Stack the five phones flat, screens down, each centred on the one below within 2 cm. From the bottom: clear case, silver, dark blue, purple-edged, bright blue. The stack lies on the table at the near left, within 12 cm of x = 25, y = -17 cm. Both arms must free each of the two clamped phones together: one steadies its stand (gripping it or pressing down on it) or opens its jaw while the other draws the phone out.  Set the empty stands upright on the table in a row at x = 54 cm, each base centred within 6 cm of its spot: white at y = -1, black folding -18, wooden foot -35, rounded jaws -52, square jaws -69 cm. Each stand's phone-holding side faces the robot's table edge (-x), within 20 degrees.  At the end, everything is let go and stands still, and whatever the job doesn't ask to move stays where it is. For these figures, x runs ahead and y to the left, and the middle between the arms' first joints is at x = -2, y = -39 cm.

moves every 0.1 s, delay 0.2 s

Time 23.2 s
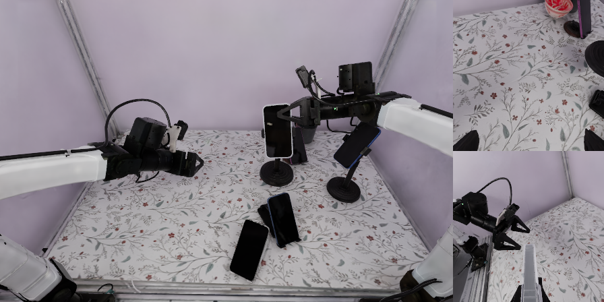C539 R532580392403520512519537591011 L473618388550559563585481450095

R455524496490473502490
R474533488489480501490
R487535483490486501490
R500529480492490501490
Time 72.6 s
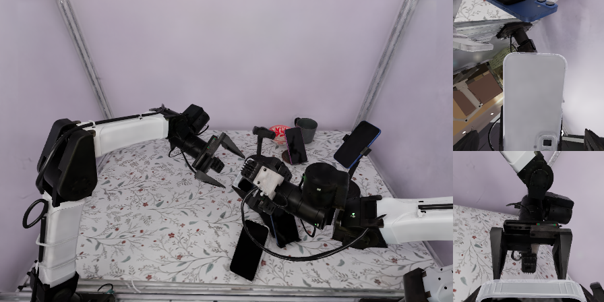C539 R509597353425508566552447567076 L507609365583527450556453568094

L522485489505498493500
L523485490506499493500
L520486492507499494500
L517488494507499495500
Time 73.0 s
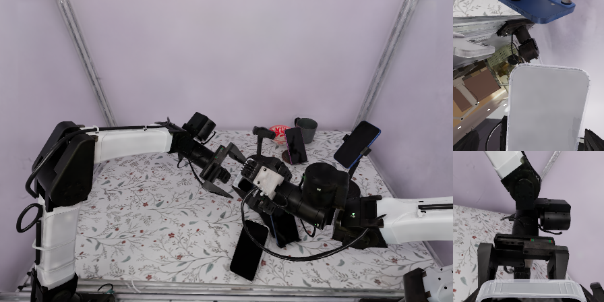C539 R509597353425508566552447567076 L512612360583524449556454569094

L512489496506498496500
R498499498 L510489495506499496500
R499499499 L506490496504499497500
R499499499 L502490500504498498500
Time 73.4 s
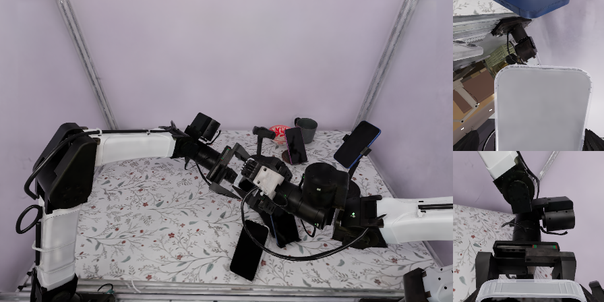C539 R509597353425509566553447566076 L516611358583523449555451568094

L500491501504497499500
L500491501503497499500
L500492500503498499500
L500492500503499498500
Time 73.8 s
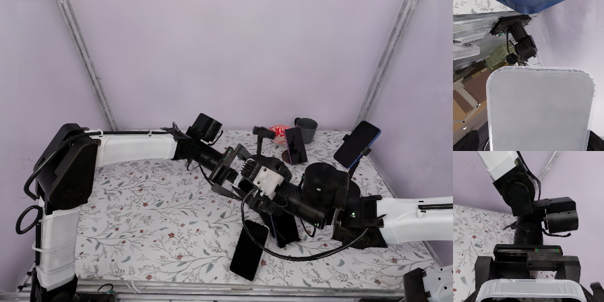C539 R509597353425509565552447567076 L517611357583523449554450567094

L501495500
hold
hold
L500502499
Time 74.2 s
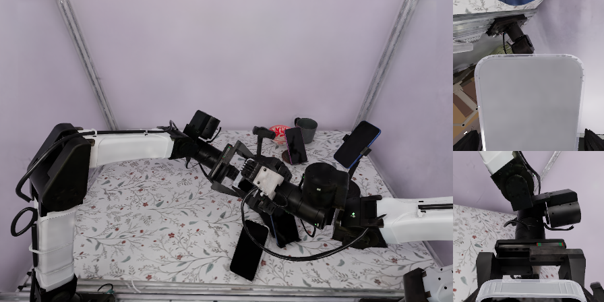C539 R509597353425509565552447567076 L517608358584522451552447567094

L500502499
L500502499
L500502499
L500502499
L500502499
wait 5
L500501500499500501466
L500501500499500501466
L500501500499500501479
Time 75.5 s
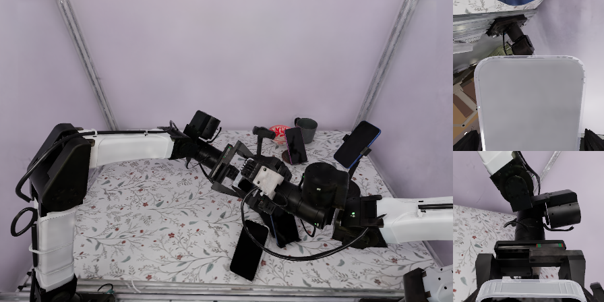C539 R509597353425509565552447567076 L517608357584523451552447566089

L500501500499500501486
L500501500499500501486
L500501500499500501486
hold
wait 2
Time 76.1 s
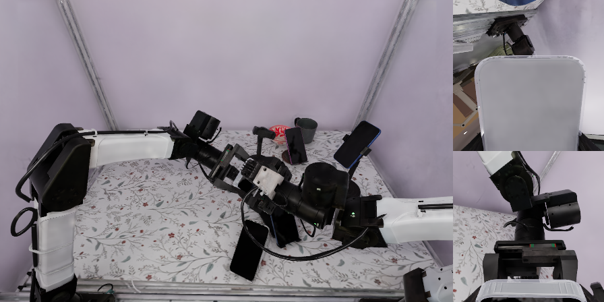C539 R509597353425509565552447567076 L517608357584523451553447567076

hold
hold
hold
R500500500501500500519
R500500500501500499519
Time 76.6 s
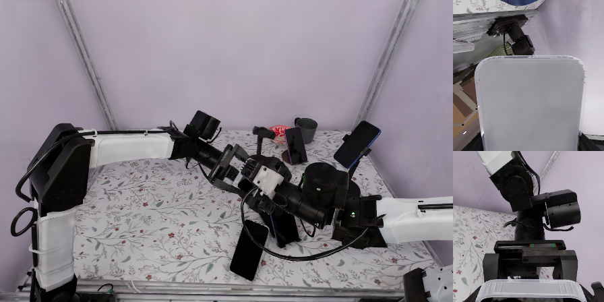C539 R509597353425509565553448567076 L517608357584523451553448567076

R501500500501500499516
R501506500 L501497502502500497490
R502510500498500497500 L502494502503500496490
R502510500498500498500 L502493502503500496490
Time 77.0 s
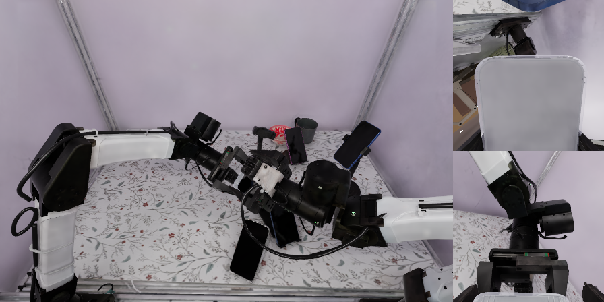C539 R509594353425506565553447566093 L517610357584524451554451569076

R501510500498500498500 L501494501502501496490
R501509499 L500495501502501497490
R508509495 L500497500
R515510491498502498500 L499497499
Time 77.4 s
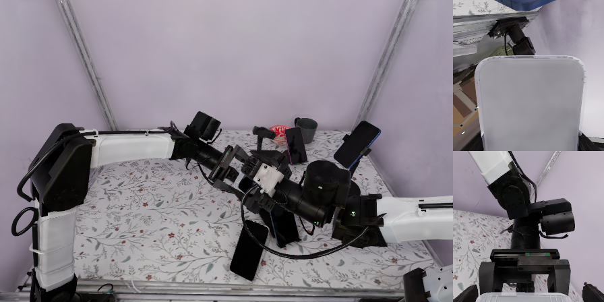C539 R509594353425506565553447566093 L517609358584524452553449568076

R525508473495497501500 L499497499
R531503457492492504500 L499498499
R530508458481487504500 L493507504506497502490
R525516468470484502500 L488517509512494505490
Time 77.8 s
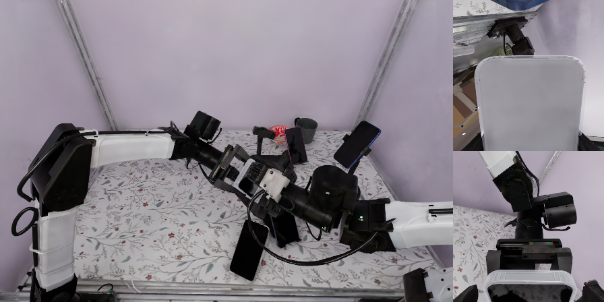C539 R513596349424507564552448568093 L517609358584523452553448567076

R516536484460484498500 L469531513518488514490
R510555493453484494500 L452543514521483523490
R506559494448484495500 L437544516525482531490
R505554491447485498500 L431540517528483535490
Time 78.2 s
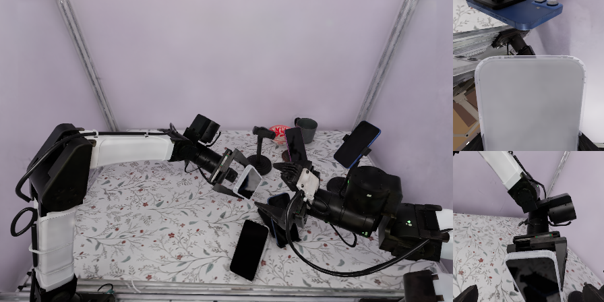C539 R522596341416514553546467582093 L515615359585531457553445565076

R505548487446487502500 L432539516529487539490
R506543484447489504500 L430545512528490543490
R508541482447490505500 L431547511527494545490
R511544482447492505500 L429547511526496547490
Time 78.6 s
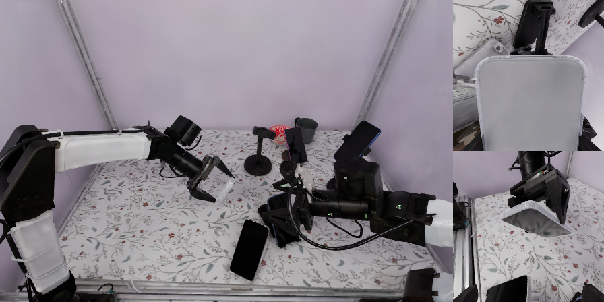C539 R526611343413537533539508592093 L499624363577561481558444559076

R514550482449494504500 L431544509525500548490
R516552482452496504500 L432541508525502549490
R514541483463497504500 L437540506524506549490
R510529487473498505500 L438539506522508549490
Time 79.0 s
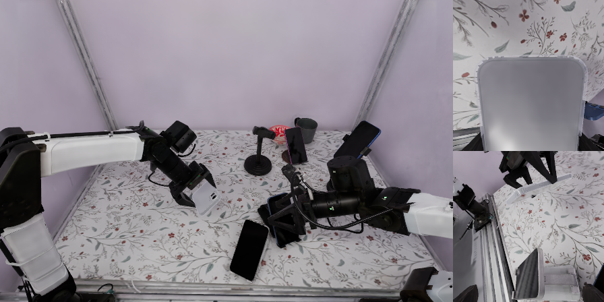C539 R530624342411544513536551578093 L484635367549587502575457550076

R504512489485497506500 L445544504519509546490
R500503492492497505500 L452552501515510545490
R499500493496497504500 L461556499510508536490
R500500495497497503500 L469552501507505527490
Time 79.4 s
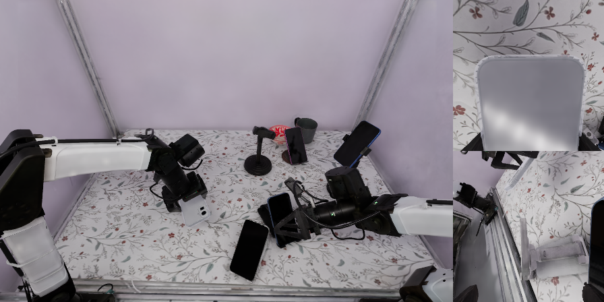C539 R533633340410544502536570562093 L474645367517597517590477537076

R500501495497498502500 L475536507507502517490
R501503495497498501500 L481523510507501512490
R501504496497499500500 L484513510507501510490
R501503497 L483508507505501510490
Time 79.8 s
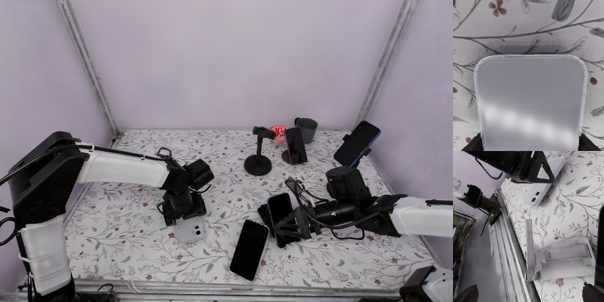C539 R533632339409541500533571562093 L469660364499598519595495531076

R501502498 L481507505504500511490
L479507503503500511490
L479507502503500511490
L479506502503500511490
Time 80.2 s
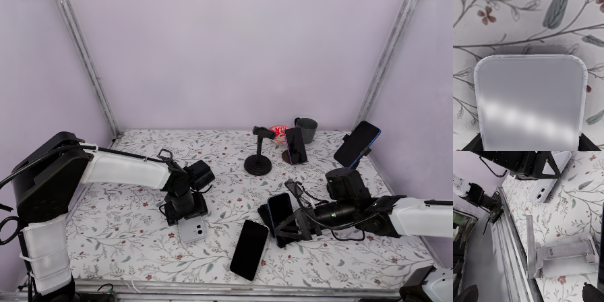C539 R533633338409541499532573561093 L470661366501598521595493530076

L481506502503500510490
L484504502503500509490
L488501501502500506490
L492499500501500504490
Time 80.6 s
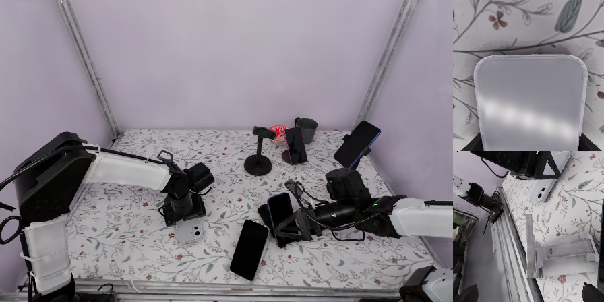C539 R533633338409541498532573560093 L467663366496597523596497529076

L495499500
L498499499
hold
hold
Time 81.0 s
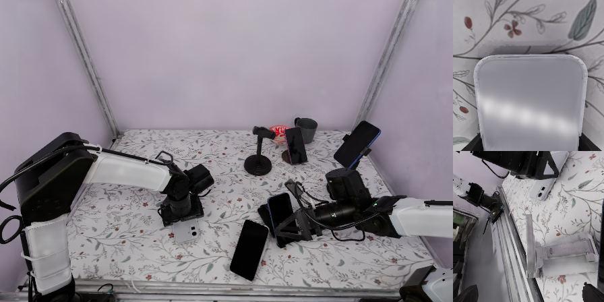C539 R533633338409541498532573560093 L465663367491597525596501529076

hold
hold
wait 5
R496502502500501500460 L501499500500499499519
R491504503499502500460 L501499500500499500519
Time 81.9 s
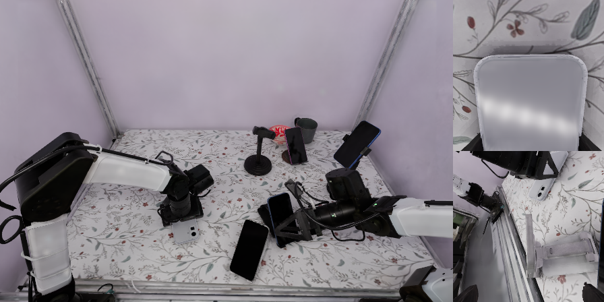C539 R533633338409541498532573560093 L465663366491597524596502529076

R485507503500501500469 L501499500500500500516
R479510504501501500493
R476511504 L502489500
R474508506503501501500 L503480500500499499500
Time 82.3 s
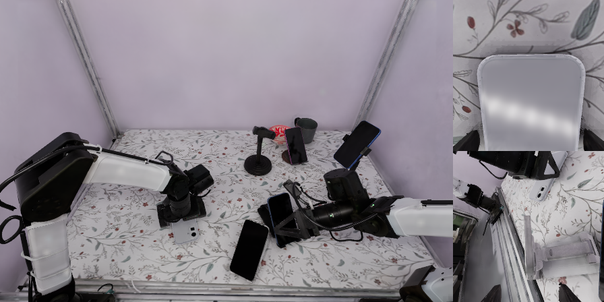C539 R531635338409542498533574559050 L465663366491597524596502529093

R473505507504502502500 L508467495498501496500
R472503507505501503500 L513456491495503494500
R474499508505501504500 L508440483487504486500
R475496509506501505500 L500430476480505480500
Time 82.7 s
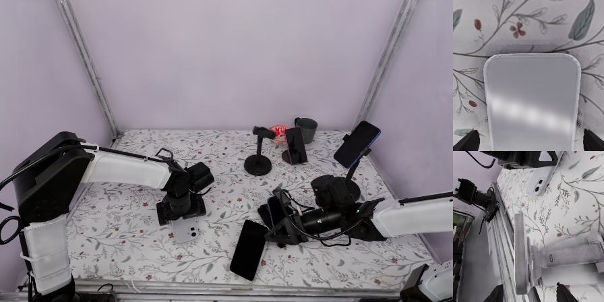C539 R526640337410544496534574558048 L465659366491597523596502529093

R480491510506501505500 L478426472474502477500
R484488510506501505500 L460425472471499476500
R488487510505501504500 L462441473474499482500
R489489509505501504500 L473457471478501486500
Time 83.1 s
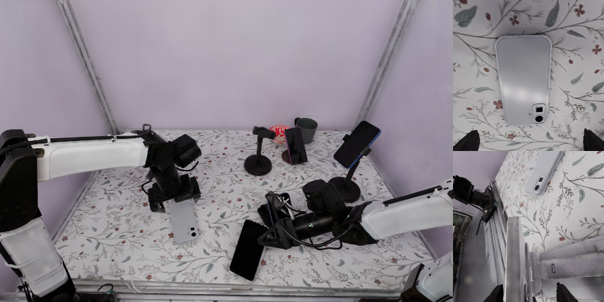C539 R522643336410544496534574558048 L463638364509599511595488530093

R490490508504501503500 L490477473484504492500
R490490508504501503500 L501489478489505494500
R492492506504500503500 L504492487494504495500
R495496504502500502500 L505493493497502495500
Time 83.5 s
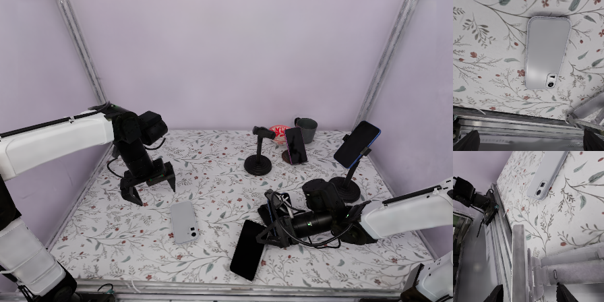C539 R521641337410543498533573559048 L453626359519598494592485536093

R498500501 L505493496498502496500
L505493498499501496500
L505494499500501496500
L503496499
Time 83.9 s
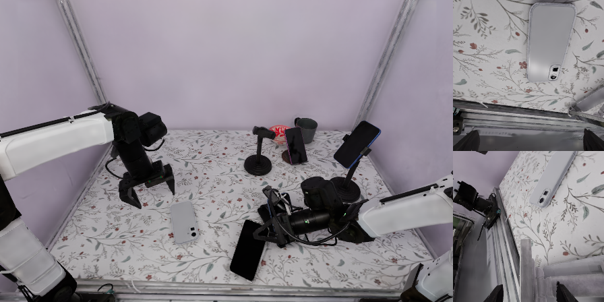C539 R519640339409541499532573561048 L453626357520597490593485535093

L501498500
hold
hold
hold
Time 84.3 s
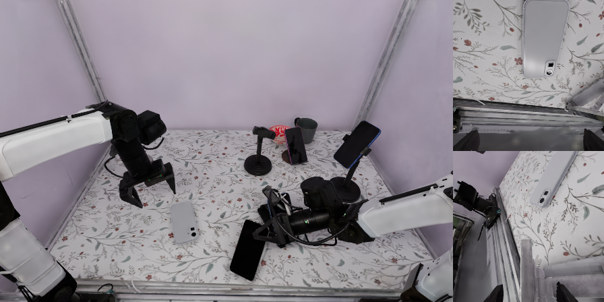C539 R519640339409541499532573561048 L454624357523597489592482534093

hold
hold
R500500500500500500460 L506506497495501500500
R500500500500500500460 L512511494489502500500
R500500500500500500468 L515517492485503501500
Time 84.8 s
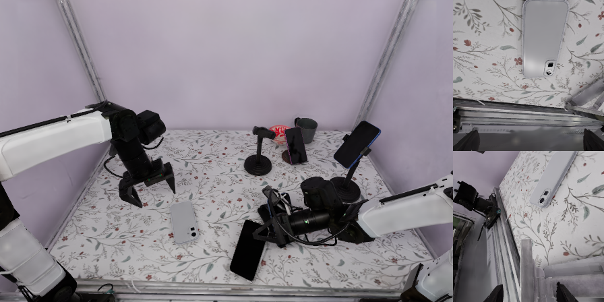C539 R519640339409541499532573561040 L454624357523597489592482534093

R501501500500500499489 L517522491482503503500
R501500500500500500490 L511518491486503503500
R501500500500500500490 L507510491491502502500
R501493500 L504503493495502501500
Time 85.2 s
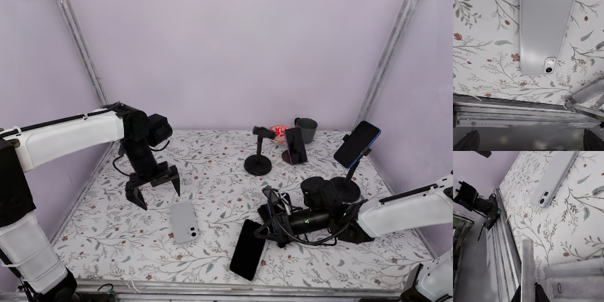C539 R519640339409541499532572561011 L457628357523595479593486535093

R501485500 L503501494497501501500
R502471503505500499490 L503502495497501501500
R502458506510499499490 L503503495497501501500
R494437506522496500490 L502503495497501501500
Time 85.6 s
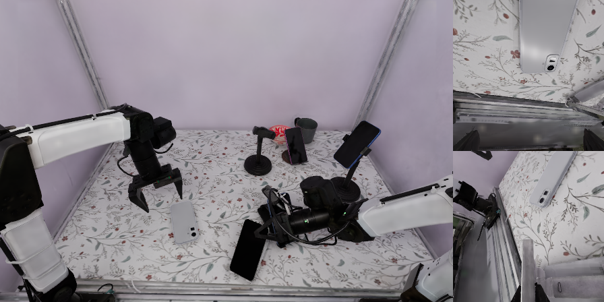C539 R519639339409542499533573560011 L458629356522594475593487535093

R487426503532493499490 L501503497
R477434495539490498490 L501503498
R471446487543487496490 L500502500
R468466487545487494490
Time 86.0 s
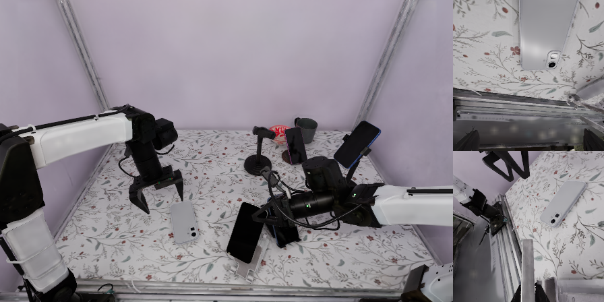C539 R515621341409541504530560575011 L459630355521594473593489534093

R466477491547488494490
R464486497549488495490
R462492500550489496490
R462497503551488497490
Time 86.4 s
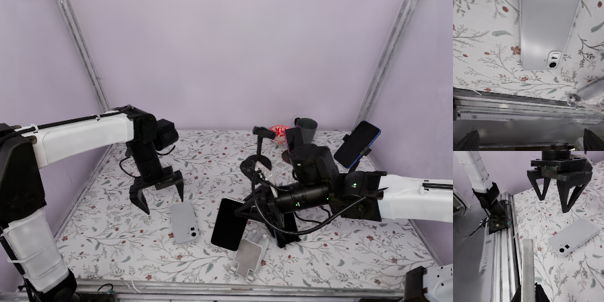C539 R504609334409542505517524596011 L459630355521594473593489534093

R461496505552488499490
R459497508553487502490
R458497510554487504490
R457501513555486505490
